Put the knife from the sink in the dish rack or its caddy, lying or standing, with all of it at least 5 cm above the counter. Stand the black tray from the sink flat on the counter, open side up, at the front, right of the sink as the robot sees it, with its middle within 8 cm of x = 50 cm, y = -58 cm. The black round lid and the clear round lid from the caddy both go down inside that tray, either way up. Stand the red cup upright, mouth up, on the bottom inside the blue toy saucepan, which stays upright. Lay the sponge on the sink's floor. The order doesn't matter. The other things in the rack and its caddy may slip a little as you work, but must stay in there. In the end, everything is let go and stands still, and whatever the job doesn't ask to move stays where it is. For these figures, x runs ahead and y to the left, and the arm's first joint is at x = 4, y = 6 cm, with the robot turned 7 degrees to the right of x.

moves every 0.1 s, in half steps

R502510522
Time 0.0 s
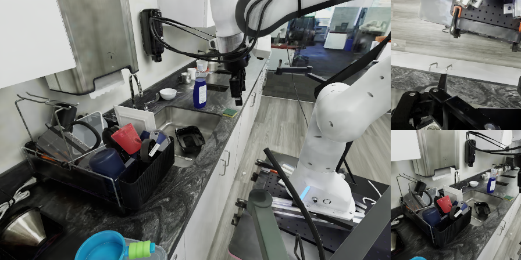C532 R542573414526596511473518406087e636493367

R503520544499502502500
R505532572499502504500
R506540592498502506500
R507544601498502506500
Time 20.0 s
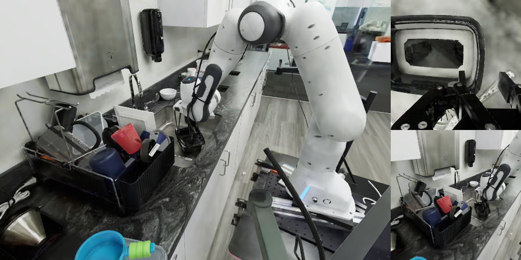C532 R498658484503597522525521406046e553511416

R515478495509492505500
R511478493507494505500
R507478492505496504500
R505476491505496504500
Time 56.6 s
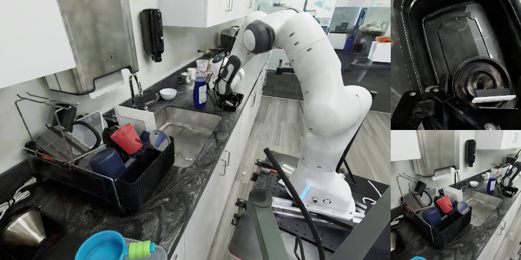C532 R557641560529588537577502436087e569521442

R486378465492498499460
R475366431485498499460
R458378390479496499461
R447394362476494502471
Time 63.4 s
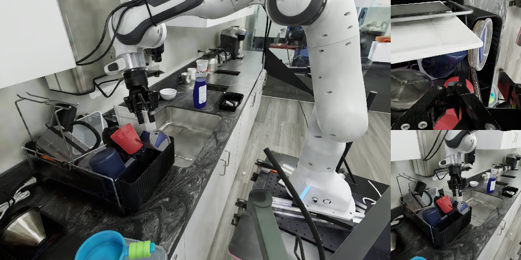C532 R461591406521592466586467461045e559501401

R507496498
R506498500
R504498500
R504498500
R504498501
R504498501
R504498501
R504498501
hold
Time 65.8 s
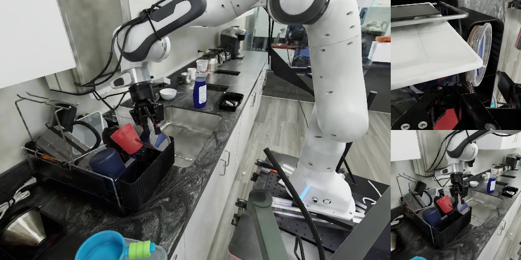C532 R466601402523591467585464461045e560500400

R494518487500500506500
R497520486
R497524486
R497522486
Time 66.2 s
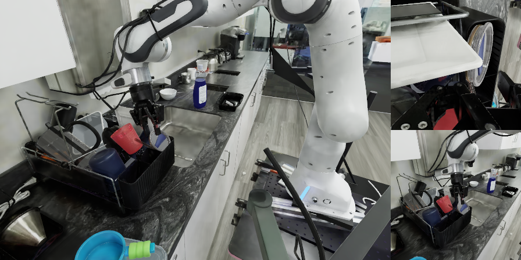C532 R466601402522592467585466460045e561499399

R499522487
R499522487
R499522487
R499522487
R499522487
R499522487
R499522487
R500522483
R503522480
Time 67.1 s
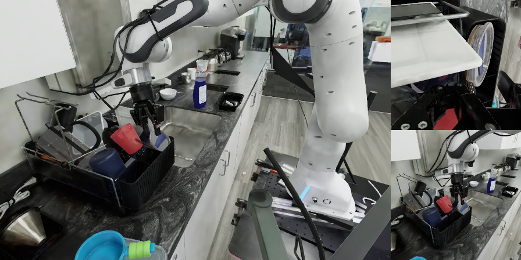C532 R465601402521592467585466460045e561499399

R503522482
R503520482
R503520482
R504520484
R504520484
R504520484
R504520484
R504520484
R497508490
R491496496
R490496498
R487498499
R489502496
R491508495
R492514493
R495518490
R495522490
R495522490
R495520490
R495520490
R495520490
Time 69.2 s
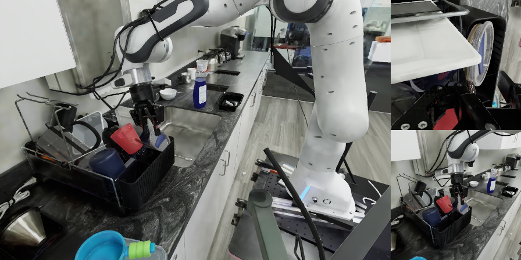C532 R465602401521592467585467460045e561499399

R495520490
R495518492
R490508498
R488496504
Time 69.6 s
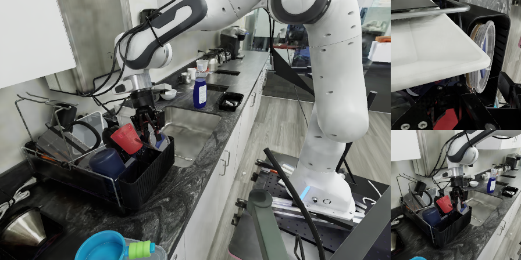C532 R466605399522591466585465461045e560500399

R488488508
R490488509
R491490507
R495492507
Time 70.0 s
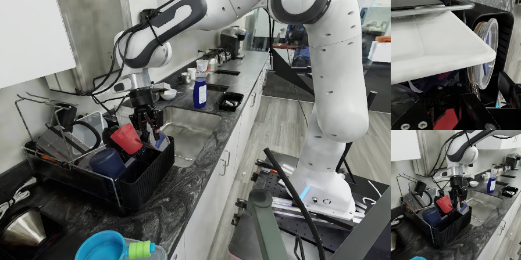C532 R465605400520592466586467461045e560500399

R500494504
R503498503
R506498502
R506500502
R506500502
R506500502
R506500502
R506500502
R506500502
R506500502
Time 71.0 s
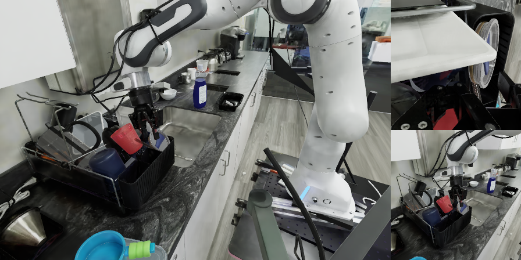C532 R464604400520592466586467461045e560500399

R504500501
hold
hold
hold
R502500501500500500460
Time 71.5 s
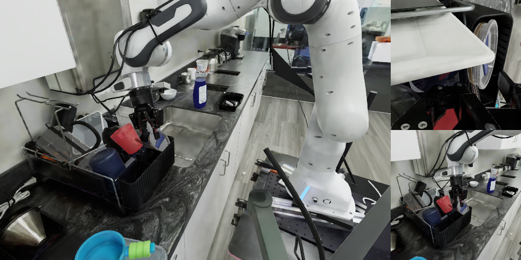C532 R465604400521592466586466461044e560500399

R500500500500500500460
R500500500500500500460
R501498498500500500467
R500498496500500500477
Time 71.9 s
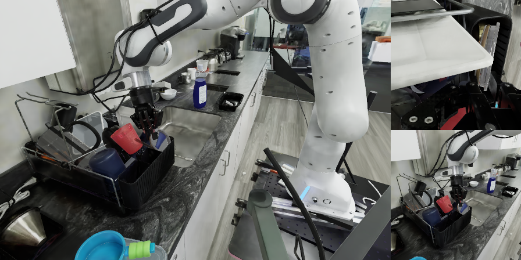C532 R465604401521592466586466461021e560500399

R500500496500500500478
R498502495500500500479
R497502497500500500479
R497502497
R497502497
R497502497
hold
R495466509
R490428522
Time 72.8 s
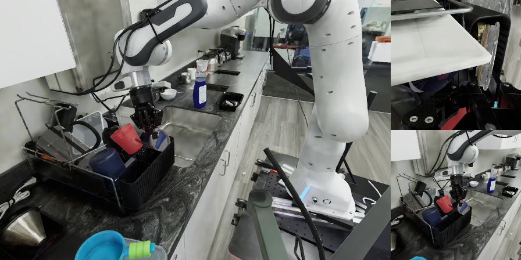C532 R465603400521592466586466461019e561499399

R517392528512510502490
R547368533521520506482
R575390545528526506483
R595418553528528504483
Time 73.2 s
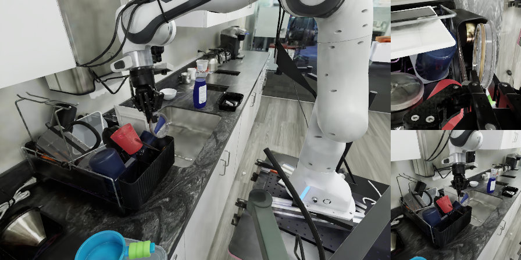C532 R467587405516595472584472453016e569494396

R604454559526528504483
R600486570525526503490
R589504574524526505490
R584512579523524507490
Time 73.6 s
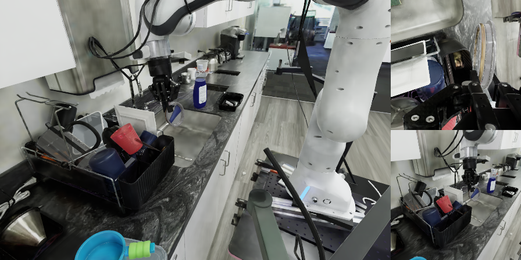C532 R480583414514597481578477442016e581489392

R576512582521524506490
R573510583521522506490
R569508584521522508490
R564510586522524508490
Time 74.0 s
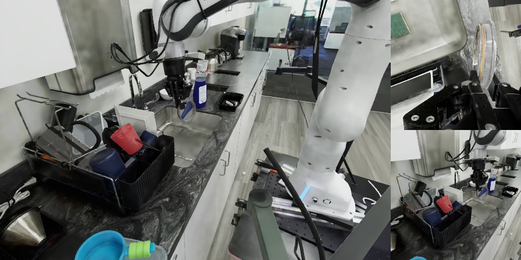C532 R490586426511599488573484433016e589487391

R561512587524524509490
R558512588525524507490
R554512589525524507490
R551512590524526509490
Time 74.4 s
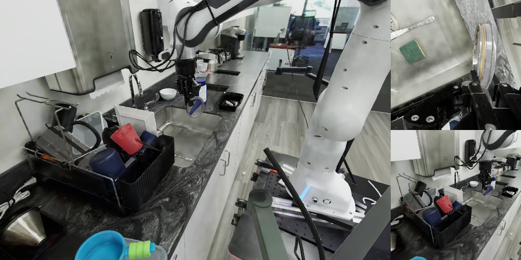C532 R497588439508600497566493425016e594486390

R549512591524526509490
R548514593524524509490
R546514594524524509490
R544514594524522509490
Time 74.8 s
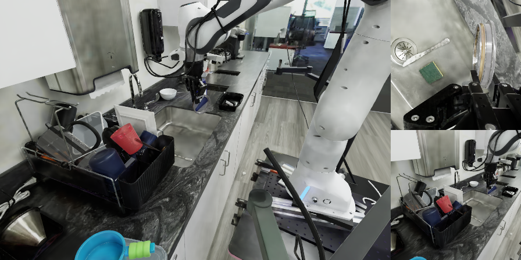C532 R503592453506600507558503418016e596486390

R542514593523522507490
R542512593523522507490
R540512592522524508490
R539514594522524508490
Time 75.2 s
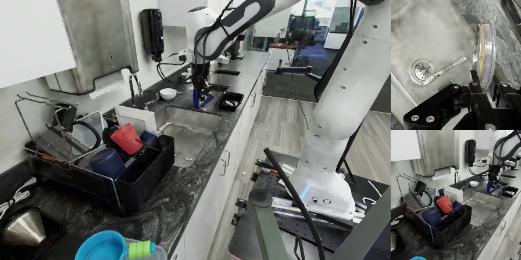C532 R509594466505598517549512414016e597486391

R539518596522522508490
R536520597522522508490
R536522597521522506490
R533522598521522506490
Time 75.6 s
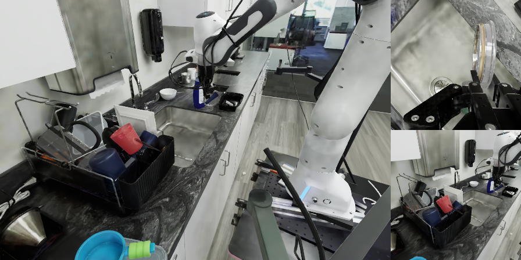C532 R516596479505596526541522411016e596486393

R533522598521522506490
R531522599521522508490
R533524600521522508490
R532522602521522508490
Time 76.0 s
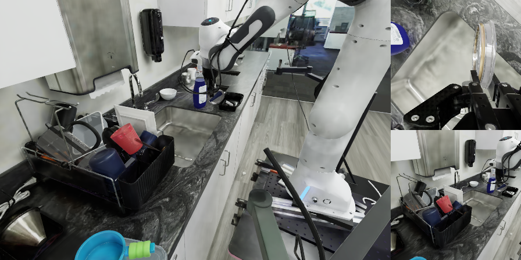C532 R521600493506594535531531410016e594487397

R532522602521522508490
R529520605522522508490
R526518606522522508490
R525518608523522507490
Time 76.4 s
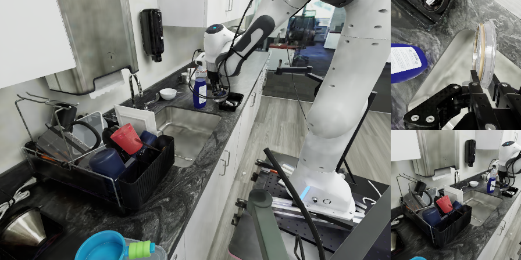C532 R527603506508590543522541411016e591488402

R525518608521522506490
R525520610521522506490
R527520611521522508490
R526520612522520508490
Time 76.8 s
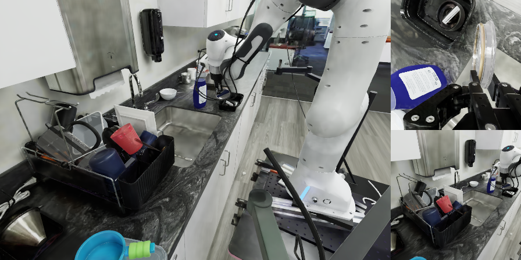C532 R532606517511586550513548413016e588490408

R528520613522520508490
R528520613522520508490
R526522612523520507490
R526522612523520507490
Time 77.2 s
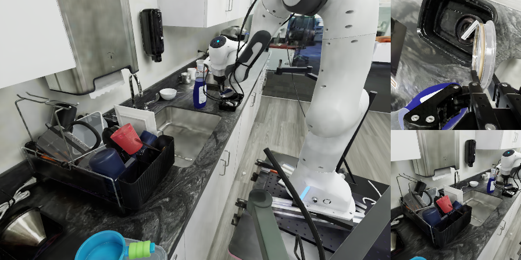C532 R539609532515580558503558418016e584494416

R526522612523520507490
R526522612522520508490
R525520614522518508490
R525520614523518507490
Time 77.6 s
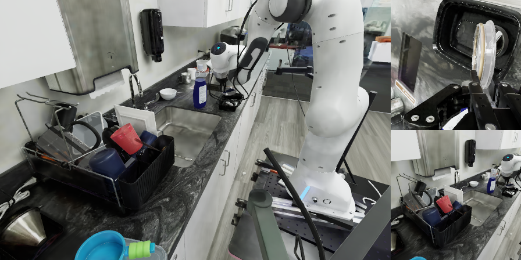C532 R544612546520575563494565424016e579499423

R525520614523518507490
R525522614523518507490
R523522614523518507490
R525524614523518507490
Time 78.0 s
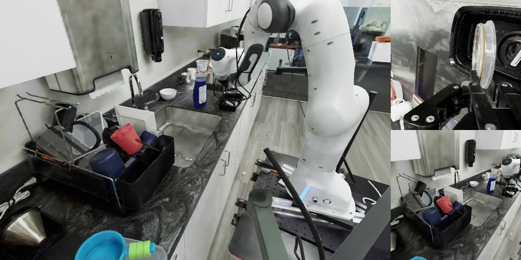C532 R550615559525569568485572432016e574506430

R525524614523518507490
R522540607521514506490
R519552597519510505490
R511550579516506504490
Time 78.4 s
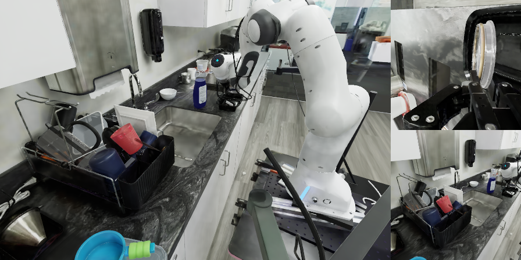C532 R554619570530565570479576439016e570514437

R503554559511502504490
R496550544507498503490
R495546535506498502490
R495538530506498502490
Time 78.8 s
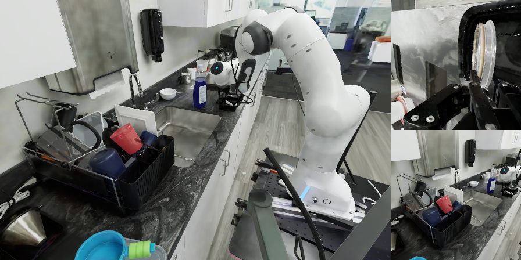C532 R556629575531563571477578441016e567522442

R496524526506498502490
R495518524505496504490
R497516520505496504490
R497516518505498504490
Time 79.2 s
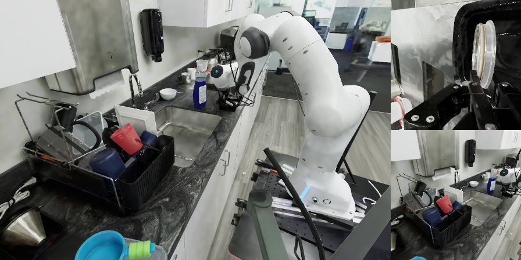C532 R556632576531562572477578442016e566525443

R500518517
R498518516
R498518516
R496512516
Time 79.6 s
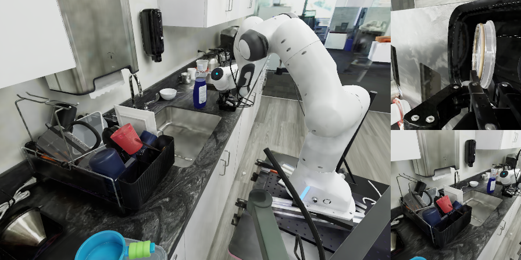C532 R556635576531562572477578442016e565527444

R496506516
R496500516
R494498515
R498498512
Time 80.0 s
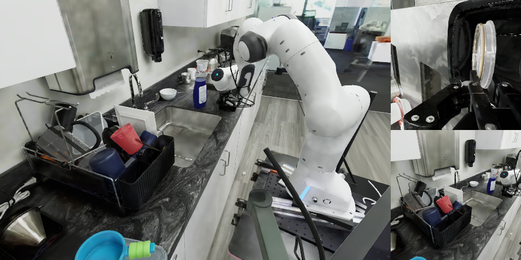C532 R556636577530562573477579443016e565528445

R497500507
R499502504
hold
hold
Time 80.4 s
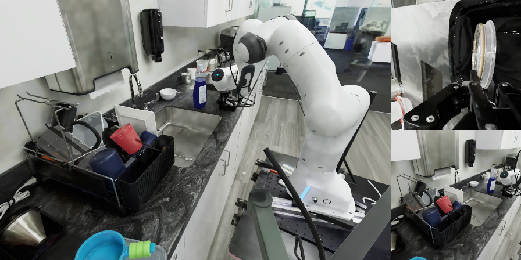C532 R556636578529561573477579443016e565529445

hold
hold
hold
R501498498498500499519
R501498498498500499519
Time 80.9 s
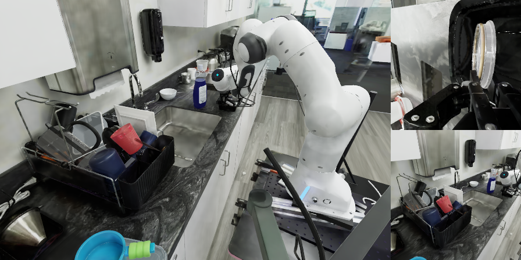C532 R556636578529561573477579443020e565529445

R501498498498500499519
R499500497498498499511
hold
hold
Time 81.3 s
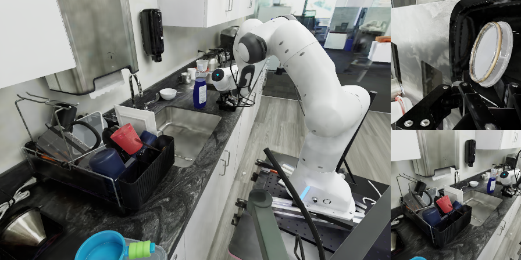C532 R556636578529561573477579443035e565529445

hold
hold
hold
hold
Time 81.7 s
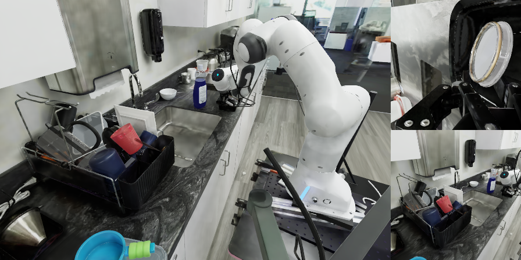C532 R556636578529562573477579443035e565529445

hold
hold
R494484483
R489470466
R480444441
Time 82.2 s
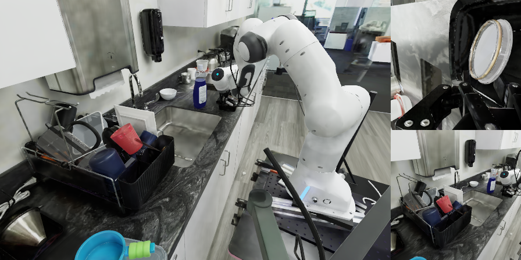C532 R554635577528562573477579442035e565527444

R475420418
R469408390
R468404370496506499500
R473432363492506499500
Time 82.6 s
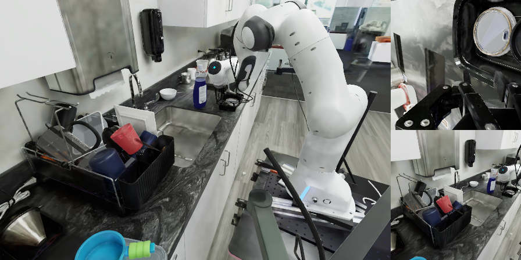C532 R546623567526563574477578442035e566516436

R478460366485508501500
R484486372480508503500
R486500379477508504500
R486506384479508505500
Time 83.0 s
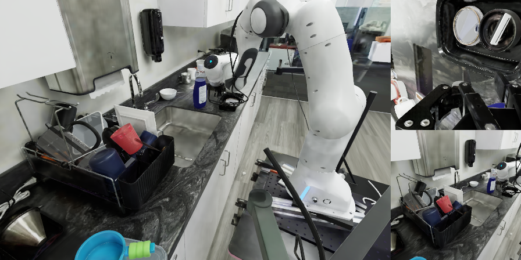C532 R539620551523569568475572435035e569507427

R483508387479508505500
R483510387480508503500
R480510388480508503500
R480510390480508503500
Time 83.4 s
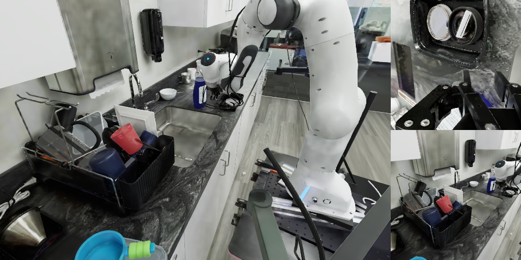C532 R534622538521576562472566430035e571503423

R479510392478510502500
R480512394478510502500
R479514396478508502500
R477518397480508503508
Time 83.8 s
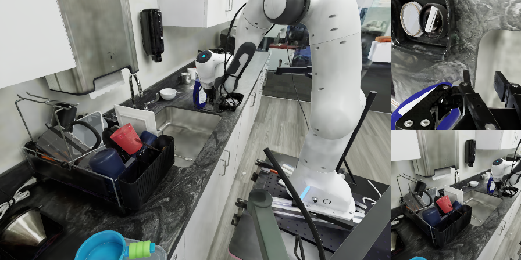C532 R526624523518583553470556423036e573499419

R476522399480508503508
R475524401480508503506
R472526404478508502500
R471528406478508502500
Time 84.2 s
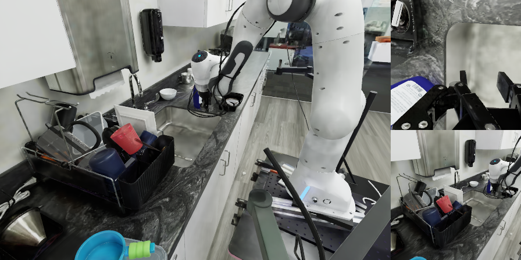C532 R519627512515588546468548419043e573498416

R470528410478508502500
R469532411480508503500
R469534413480508503500
R468538415478508502500
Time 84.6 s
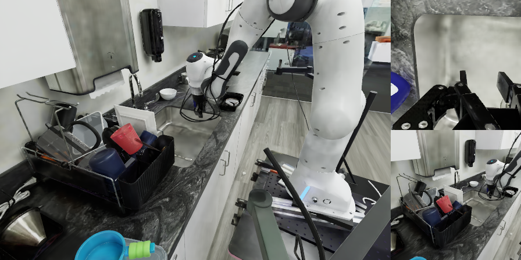C532 R509631498511593536465538414043e572498415

R465544418478508502500
R463550422476508502500
R461558428477508500500
R460570436477508500500
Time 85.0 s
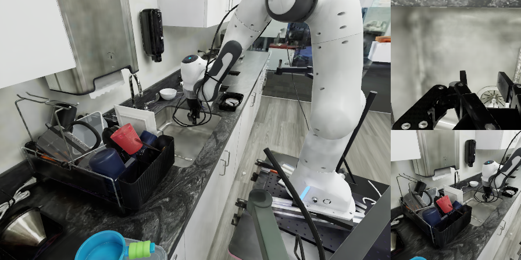C532 R502635488507596528464529411043e570499415

R457578445476508502500
R453582454476508502500
R452590469478508502500
R451598477477506504500
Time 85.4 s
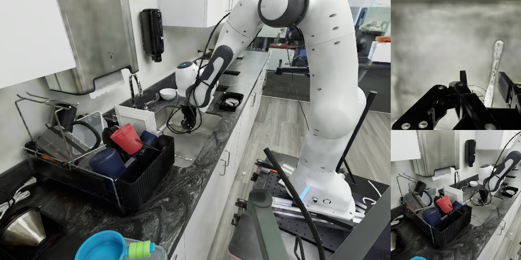C532 R494644478505598517463517409043e565504418

R449604483477506504500
R449610489476506506500
R450614492478508507500
R451616494478508507500
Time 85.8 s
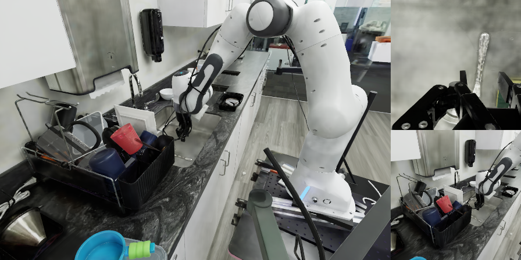C532 R487656475501600507462507408043e560512425

R456620496483508504500
R461618500487506501500
R473598503492506499500
R480590503494506498500
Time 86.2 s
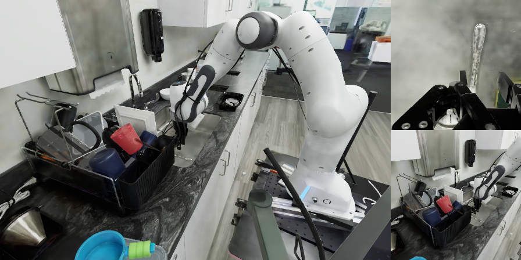C532 R482668475499600502462501408043e555522431

R486580503496506499500
R490576503496506499500
R494570500497504497500
R498564499497504497500
